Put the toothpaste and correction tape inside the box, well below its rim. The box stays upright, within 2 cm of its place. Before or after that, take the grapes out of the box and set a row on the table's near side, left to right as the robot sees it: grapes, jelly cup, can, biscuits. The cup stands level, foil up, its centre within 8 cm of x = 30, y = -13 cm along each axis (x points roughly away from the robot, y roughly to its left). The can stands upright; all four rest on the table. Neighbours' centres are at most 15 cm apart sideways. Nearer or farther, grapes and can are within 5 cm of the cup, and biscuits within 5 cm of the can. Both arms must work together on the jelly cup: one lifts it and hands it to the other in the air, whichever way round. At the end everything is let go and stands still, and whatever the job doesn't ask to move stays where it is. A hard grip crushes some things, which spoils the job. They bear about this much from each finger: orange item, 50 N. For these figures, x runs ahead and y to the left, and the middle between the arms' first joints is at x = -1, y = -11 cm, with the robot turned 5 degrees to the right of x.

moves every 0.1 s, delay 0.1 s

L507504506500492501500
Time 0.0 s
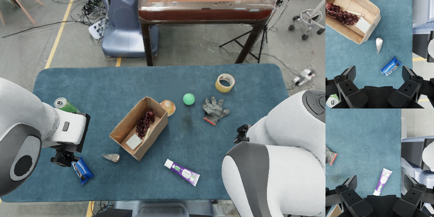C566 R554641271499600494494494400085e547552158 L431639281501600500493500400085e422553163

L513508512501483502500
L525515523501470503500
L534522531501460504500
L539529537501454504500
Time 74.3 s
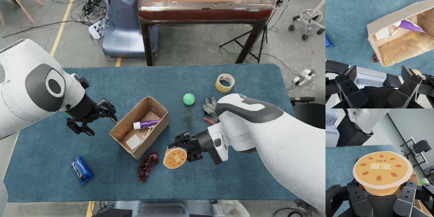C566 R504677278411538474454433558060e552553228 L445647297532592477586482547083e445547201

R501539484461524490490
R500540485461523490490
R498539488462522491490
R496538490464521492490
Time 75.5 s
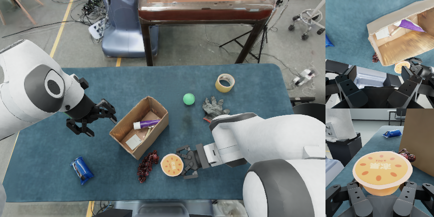C566 R504702271409536479478501598060e552565246 L445647297532592477586482547083e444547200

R497514503500503499490
R497513503501503499490
R496512502501503499490
R496512502501503499490
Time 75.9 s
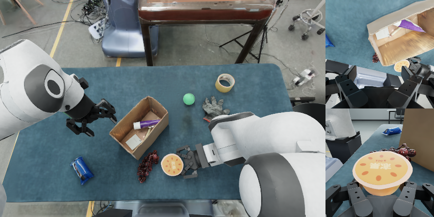C566 R504704271409536479478502598060e552567248 L445647297532592477586482547083e445547200

R496512502502503499490
R496511502502503499490
R497510502502503499490
R497508502502503499490
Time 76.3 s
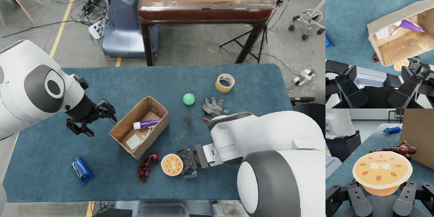C566 R504706271409536479478502598060e552568249 L445647297532592477586482547083e445547200

R496507502502503499490
R496506502502503499490
R496506501502502499490
R497505499
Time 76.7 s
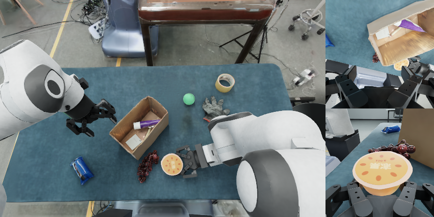C566 R503707272409537481479501598060e552569250 L445647297532592477586482547083e445547200

R498504498
R499502498
hold
R501500498
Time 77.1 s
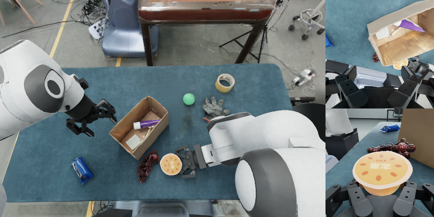C566 R503708272409537481480500598060e552569250 L445647297532592477586482547083e445547200

R501500498
R501500498
hold
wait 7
R501499500500500500525
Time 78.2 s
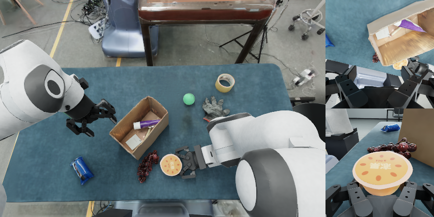C566 R503708272409537481480500598060e552569250 L445647297532592477586482547083e445547200

R501499501500500500525
R501499501500500500525
R500499501500500500517
R500498501500500501505
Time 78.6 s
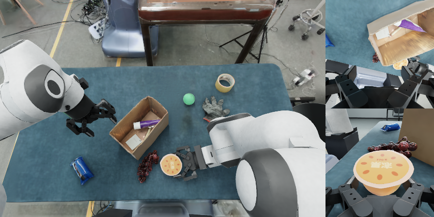C566 R503708271409538482480500598082e552569250 L445647297532592477586482547083e445547200

R500498501
R499498501
R499498501
R499498501
R499498501
R499498501
R499498501
R500498501
hold
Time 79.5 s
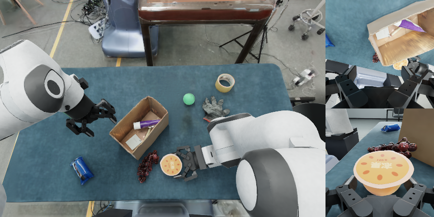C566 R503708271409537482480500598085e552569250 L445647297532592477586482547083e445547200

hold
hold
hold
hold
hold
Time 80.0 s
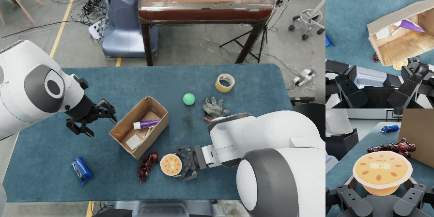C566 R503707272409537482480500598085e553569250 L445647297532592477586482547083e445547200

hold
R512499502 L490509495500499501500
R523497504 L479518489500498501500
R535496507 L461532480499496502500
R543495509 L447544474500494502500
R551493510501500498500 L437551468500493503500
R555492511503499496500 L433554465500493503500
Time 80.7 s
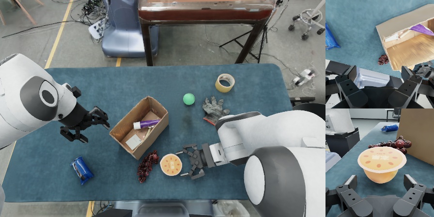C566 R512706274409537482480499598085e556569250 L435656292533592477585483550083e444547201

R563484511508497492500 L434555465499494503500
R568475511512495490500 L436555466499494503500
R572466511516493488500 L441555469499494502500
R573460511517492487500 L445557472498494500500
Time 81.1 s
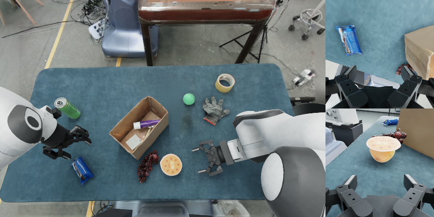C566 R532704277412545482476493597085e561566246 L414671281530593480581486557083e442547203

R572458511518491487500 L454554477498495499500
R571459510517491487500 L462551481498496498500
R571461510517490486500 L475544488498497497500
R571462509516490486500 L485538492499497497500
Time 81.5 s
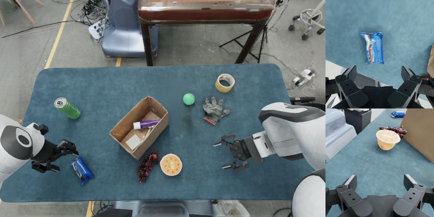C566 R555692280421559483466480592085e564558234 L399684272528594481578489562083e433546209

R571463510516489486500 L494527498499499497500
R571463510516489487500 L498518500
R568465510514488487500 L500512502
R565466509513488488500 L499508503
